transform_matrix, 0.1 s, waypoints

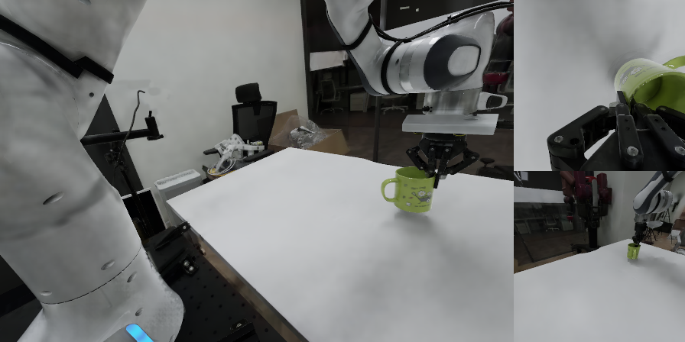R 646 -240 112, -3 0 -100, -1 100 0, 6. Camera 38 -309 399, 58 72 -38, 73 -67 -15
matrix: -1.000 -0.010 -0.028 0.646 -0.010 1.000 0.000 -0.240 0.028 0.000 -1.000 0.112; gripper: 0.006

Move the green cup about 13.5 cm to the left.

matrix: -1.000 -0.009 0.005 0.637 -0.009 1.000 0.002 -0.213 -0.005 0.002 -1.000 0.096; gripper: 0.000
